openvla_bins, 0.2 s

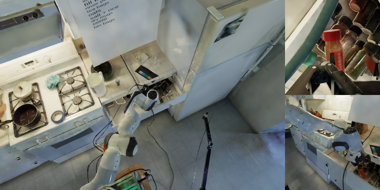R 98 2 1674, 7 1 100, 36 -93 -2, 56. Camera 1436, 0 -46 -89

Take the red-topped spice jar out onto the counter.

128 130 131 128 127 128 162
